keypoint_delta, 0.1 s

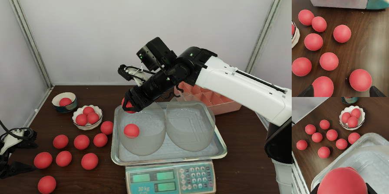R -45 392 441, -62 75 23, 55 21 81, 53. L -355 517 328, 63 73 26, 28 10 -95, 75. Camera 657, 0 64 77, 100 0 0

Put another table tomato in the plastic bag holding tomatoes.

R510506509558545526531491531 L500526485456520442487540458
